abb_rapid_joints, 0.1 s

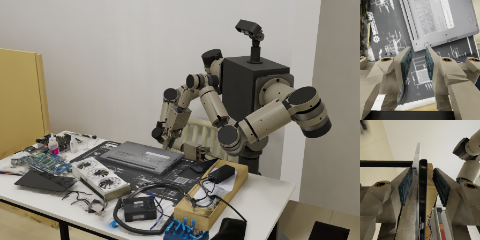R joints 161 -93 -39 52 -149 -66 -47, 205 55 8, -43 90 0, 1 0 100, 31. L joints -149 -101 146 -94 -43 108 -13, 448 107 140, 22 -30 -93, -90 -42 -8, 21. Camera 948 1613 831, -32 -88 -34, -94 34 0
T_ROB_R: MoveAbsJ [160.5,-92.5,-38.9,52.4,-149.0,-65.6,-46.8], vmax, fine, tool0;
T_ROB_R: g_MoveTo 30.8;
T_ROB_L: MoveAbsJ [-148.7,-101.5,145.7,-94.3,-43.3,107.5,-12.8], vmax, fine, tool0;
T_ROB_L: g_MoveTo 20.9;

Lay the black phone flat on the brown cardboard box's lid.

T_ROB_R: MoveAbsJ [160.5,-92.7,-38.9,52.4,-148.9,-65.5,-46.8], vmax, fine, tool0;
T_ROB_R: g_MoveTo 0.0;
T_ROB_L: MoveAbsJ [-149.6,-100.6,146.6,-93.8,-44.7,106.2,-4.0], vmax, fine, tool0;
T_ROB_L: g_MoveTo 20.0;
